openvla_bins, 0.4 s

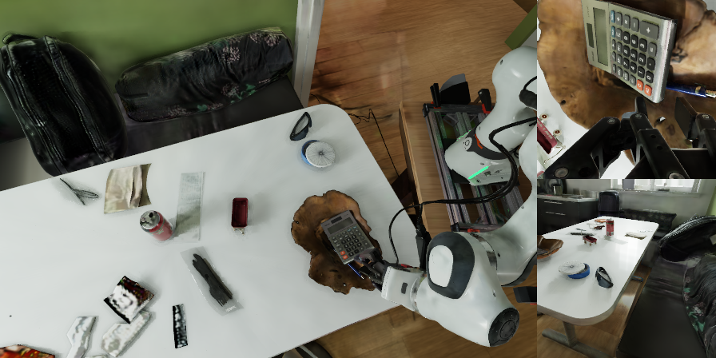R 252 229 757, -33 -1 94, 44 88 17, 34. Camera 878, 0 -45 -89

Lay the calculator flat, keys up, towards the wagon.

128 130 143 145 119 128 99
